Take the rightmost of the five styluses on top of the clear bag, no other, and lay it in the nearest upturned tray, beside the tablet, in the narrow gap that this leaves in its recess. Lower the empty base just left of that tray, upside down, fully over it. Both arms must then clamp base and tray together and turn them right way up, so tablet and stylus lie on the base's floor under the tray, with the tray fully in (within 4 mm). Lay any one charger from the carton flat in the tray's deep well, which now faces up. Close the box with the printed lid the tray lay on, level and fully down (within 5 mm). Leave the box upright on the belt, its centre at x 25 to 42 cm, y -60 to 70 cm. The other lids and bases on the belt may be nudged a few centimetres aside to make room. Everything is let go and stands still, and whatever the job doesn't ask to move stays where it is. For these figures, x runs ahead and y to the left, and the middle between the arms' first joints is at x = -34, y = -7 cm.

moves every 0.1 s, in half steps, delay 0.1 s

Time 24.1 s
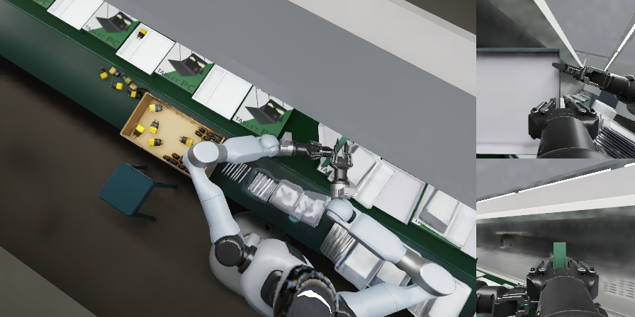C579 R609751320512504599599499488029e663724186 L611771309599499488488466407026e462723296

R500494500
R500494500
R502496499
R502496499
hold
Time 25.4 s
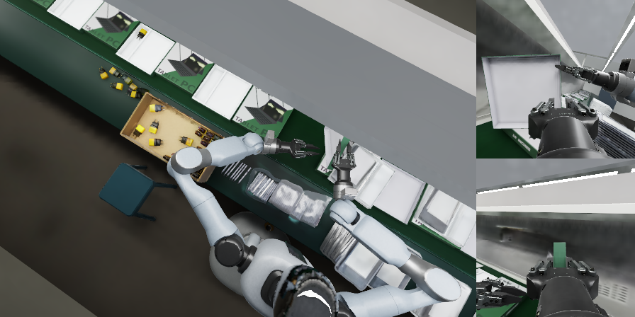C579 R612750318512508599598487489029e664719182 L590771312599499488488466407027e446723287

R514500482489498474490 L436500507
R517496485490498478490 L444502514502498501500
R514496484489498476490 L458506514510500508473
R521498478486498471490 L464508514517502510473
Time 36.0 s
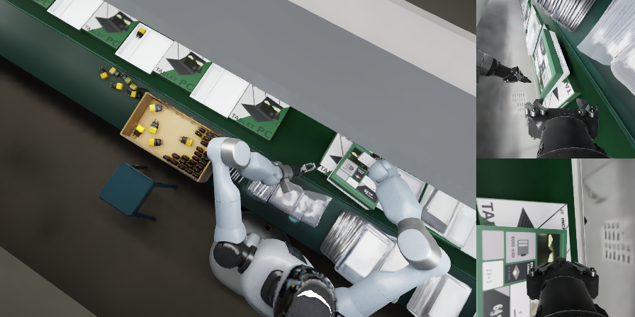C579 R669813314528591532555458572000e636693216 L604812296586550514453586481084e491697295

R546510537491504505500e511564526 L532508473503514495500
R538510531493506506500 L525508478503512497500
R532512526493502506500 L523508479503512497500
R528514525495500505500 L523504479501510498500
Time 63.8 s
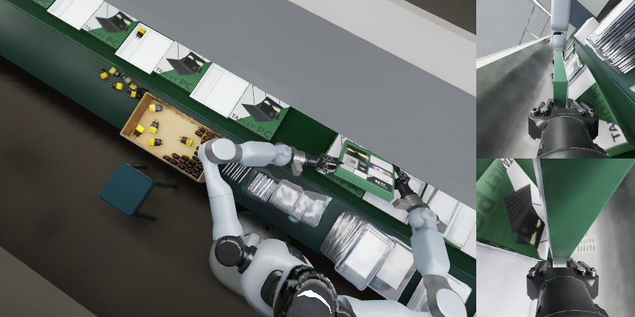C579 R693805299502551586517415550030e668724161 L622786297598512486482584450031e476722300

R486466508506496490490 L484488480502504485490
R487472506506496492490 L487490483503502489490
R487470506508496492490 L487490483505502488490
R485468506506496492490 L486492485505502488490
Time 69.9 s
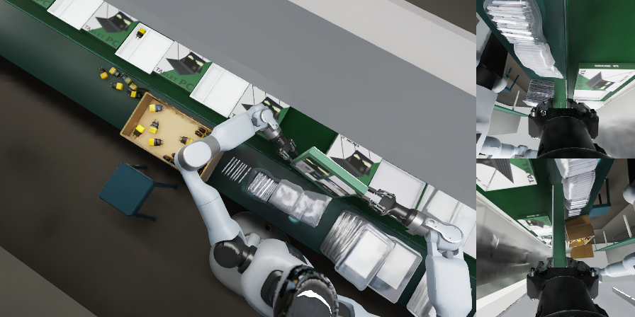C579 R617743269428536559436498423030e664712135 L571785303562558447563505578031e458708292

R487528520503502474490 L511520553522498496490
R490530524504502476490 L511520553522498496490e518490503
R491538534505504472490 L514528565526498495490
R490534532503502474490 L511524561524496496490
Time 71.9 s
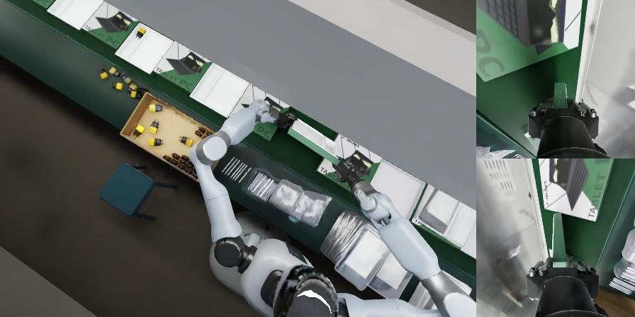C579 R611776306480563575452560436030e661699174 L580812361573568508547442566031e471717298

R508546552506506478490 L508526573521488492490
R507532540506504484490 L505518555515490494490
R509528533506504486490 L505514546511492495490
R511526532506504486490 L504510545513492494490
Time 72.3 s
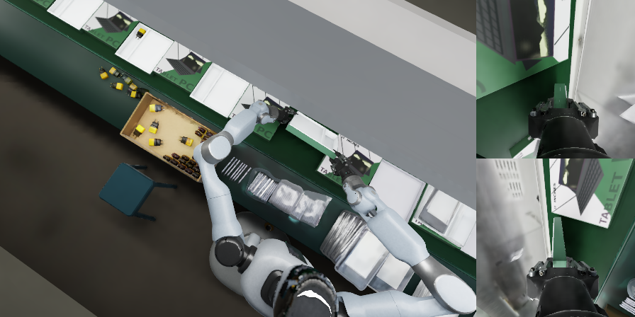C579 R612784315491562578459569441030e659700186 L582817372574564521540433562031e474721299

R509524531505504488490 L502510543512492497490
R509520525504504491490e483494536 L501508535510492497490
R510516520504502491490e483490530 L504504530509494495490
R507510517504500491490 L503504524507496496490
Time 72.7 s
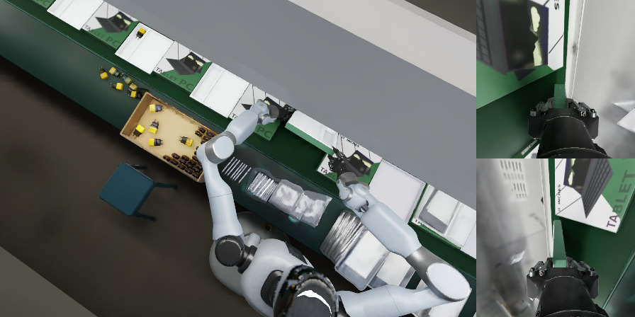C579 R612787319495561579462572442030e657701191 L582819377574562527537429560031e476723300

R506508515504502493490 L502500522505496496490
R506508515503502495490 L500498523505496496490
R508508514503502495490 L500500523505496496490
R509508516504502493490e485490521 L503498524507496496490
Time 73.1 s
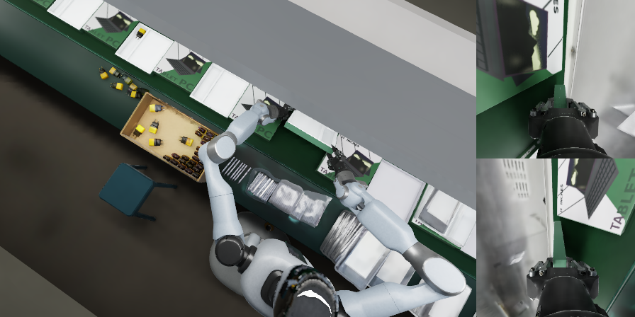C579 R612789321498560580464574444030e655700195 L582821380574560531535427559031e478725300

R508506512503502495490e486486518 L501498520505498496490
R506500507 L501496512
R507496504 L501492510
R505496503 L498492509
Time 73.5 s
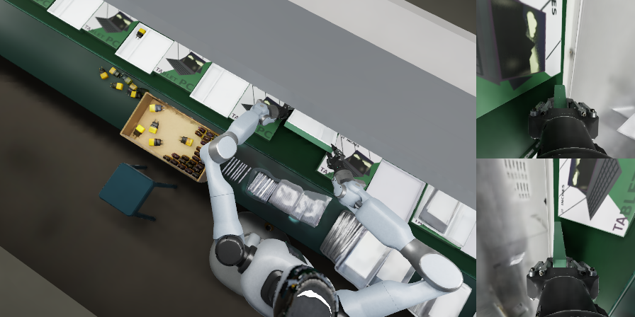C579 R612790322499559580464575444030e654699197 L583821381574560532535427558031e479726300

R505498503 L498492509
R505498503 L498494509
R505498503 L498494507
R502500501 L497498505
R502500501 L497498505
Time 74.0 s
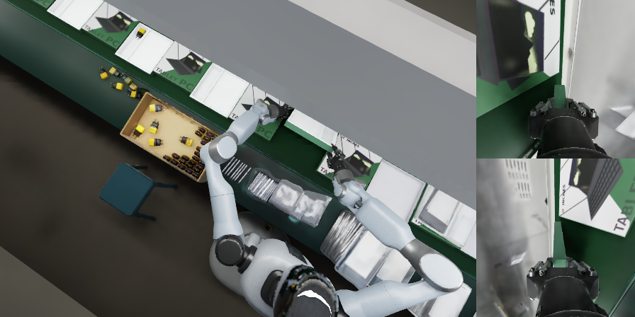C579 R612790323499559581465575445030e653699198 L583821382574559532534426558031e478726300

L499498502
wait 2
R501514487498506494490 L495512491
R499526475495512491490 L494522479501500502490
R497540480493514490490 L491538482
R497544490491514490490e462488552 L493546491
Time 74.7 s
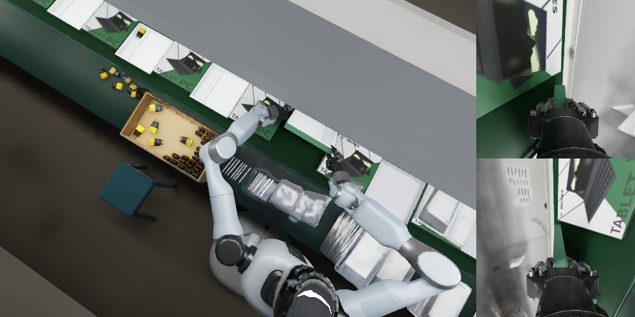C579 R613793320508560579465576446030e651699201 L583823380574559532534425557031e478726300

R499538498493514490490e453476555 L497540497
R504526499493512490490 L499530498
R504516499495510491490 L502516499500500500518
R504512499496510493490e460476534 L502512499500500500518
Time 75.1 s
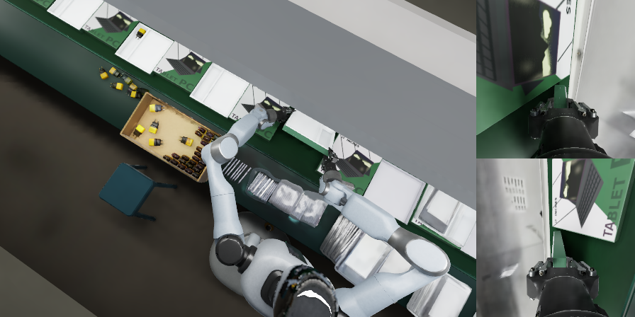C579 R613799320519563575465576445031e644697209 L582829380574559532534426557032e480729300

R502508499497506497490e465472524 L500506500500500500515
L500508494500500500505
L480496489
L459482486497502503500
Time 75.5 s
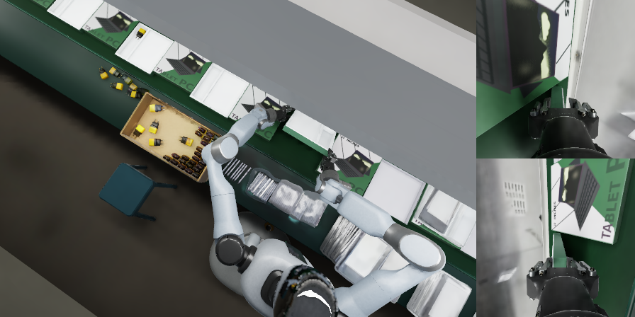C579 R613800319522564574465576445031e640694213 L581828380574558534533425557047e478728300

Re479478508 L443466491496502507500
Re474472509 L449458487494502508500
L465466487496502507500
R493512490507500494490 L461470486494496508512
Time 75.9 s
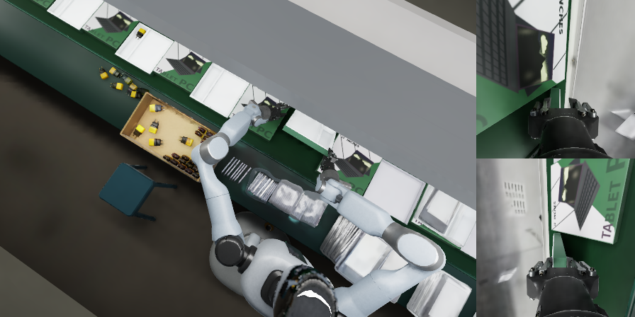C579 R613800319522564574464576445031e638693214 L570819381572561533535427558047e469721298

R486526481514500490490 L451470480491494511512
R480534474514498490490 L450464483490494509509e462458482
R478536475514498490490e484534533 L449470479488488508500e461460478
R478538473516498489490e480542539 L443476472484482509500
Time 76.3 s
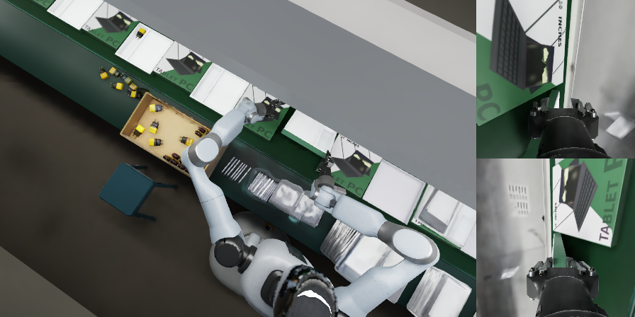C579 R612805316527554580470584454031e638700218 L560811380565567534535433565058e460714294

R481536476514498492490 L448482471485484506500
R481540478510498493504 L452482470485484506500
R481542478510498493500 L443482468481480507500
R482540480507498494500 L448482471485480506500
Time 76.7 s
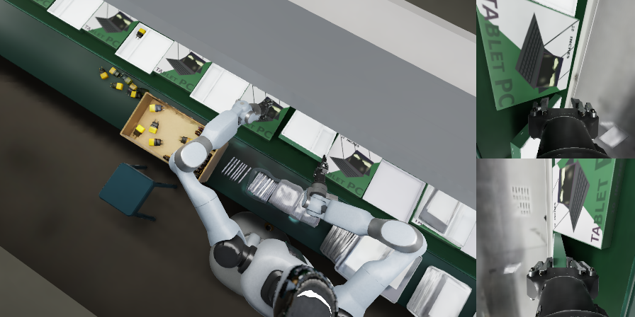C579 R609811312530543585477590463032e636709223 L547806376557574536527442577058e451710288

R483546482501498496508 L451482472485480506500
R484550481 L445482465481480505500
R485548483 L451480472485482504500
R488544487497498497514 L449482473485482506500
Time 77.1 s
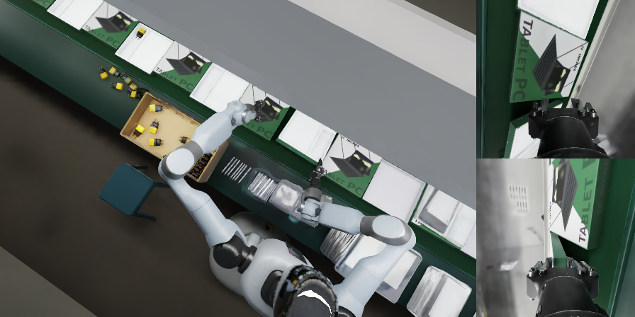C579 R607819309530541586479591464034e635718226 L536800373549579537515451586058e443708283

R490546488 L444482470483480507500
R493540491497500497496 L449480475485480504500
R496530495499500498493 L449482475485480504500
R495526497499500498493e500532500 L444480472483480507500
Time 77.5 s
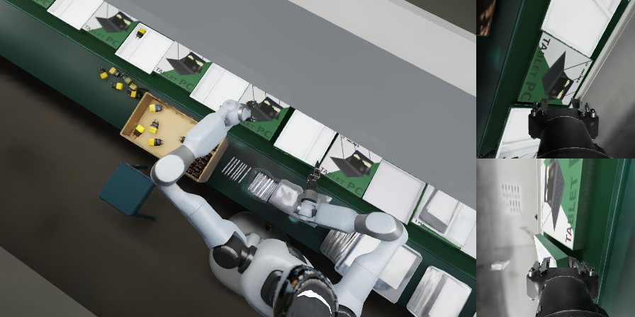C579 R605828307531542585482591462041e633726228 L523795369539585535501462592058e436708277

R496522499e504530499 L449480475485482506500
R498518499499500498500 L449480475485480506500
R498514501 L441480473483478507500
R496512501 L448480477485482504500e489484482
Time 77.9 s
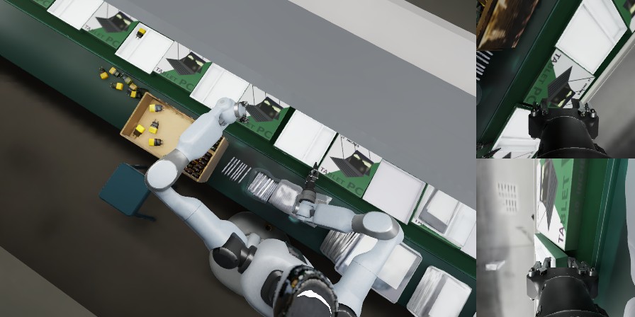C579 R605832307531543585482590461040e633729228 L513791365531590531489471595058e432707273

R496502501498498501517 L449480479487482504500e488482480
R497494503496498501517 L438480478485478506500
R499490502496500501513 L445480480487480506500
R495492495493500504512 L441488481490482503500
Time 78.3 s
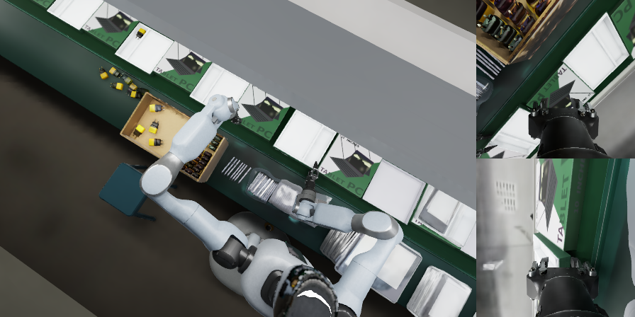C579 R605832307531544584482590460056e633728228 L502786362524593527476479595058e428706269

R492494488491498505508 L434490481494482500500
R494492485491498505506 L434492479493482498500e471502464
R493496481490500503500 L436492480495482495500e473496462
R493498481490500503500 L428490487497484497500
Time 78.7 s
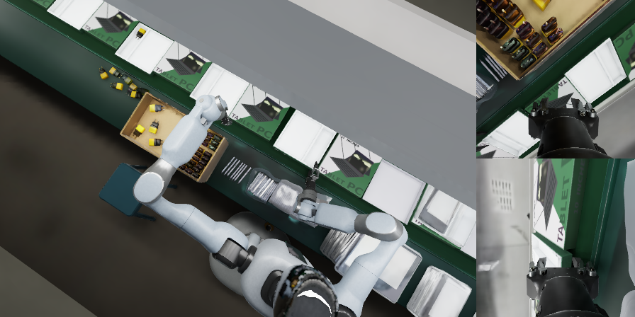C579 R604831305529550581480586454064e634724227 L488783359522594527463482591058e423709263

R490500480491500505500 L431496484496484495500
R494498485495500504500 L457498487497488497500e487480468
R491498484496500501500 L455496488499488496500e495454466
R491504475494500502500 L436496485499486498500
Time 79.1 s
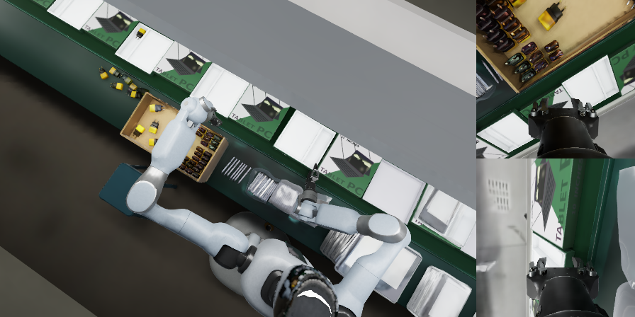C579 R603831302529554579479584451064e634721227 L477782358523593528453485587058e419706255

R489504474493500504500 L423498484497484497500
R495504481494500502500e493482504 L451498487497490497500e507448471
R492502479e491486507 L449496489499488498500e513436472
R489502474 L433500483498486499500
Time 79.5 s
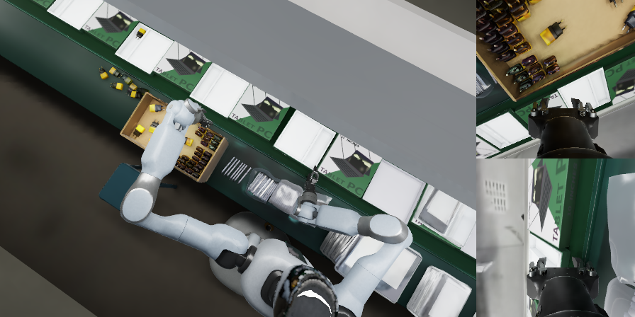C579 R602831299528556578478583449064e634720227 L465780356523593530444487582058e418698248

R488506470 L424504480495484497500
R491508475 L449500487497488497500e514456482
R497488480 L449496489499488496500e520448484
R500466485 L433500483498486499500
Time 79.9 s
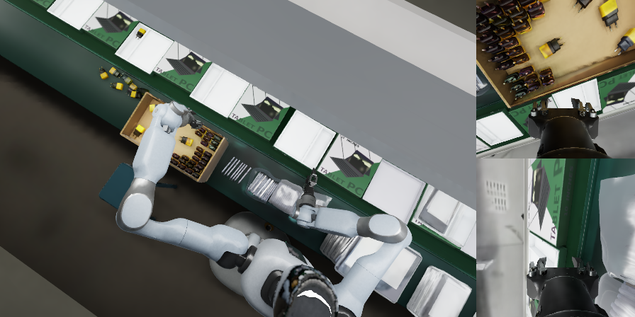C579 R600830295528556578478582448064e634718227 L454779354523592532436490576058e420690243

R499452488e496442493 L420504481496482499500
R497468490e489452499 L451498487498488499500e514472490
R504472491495500504538 L451496487497490497500e519466493
R515470487490502507538 L435500483497486497500
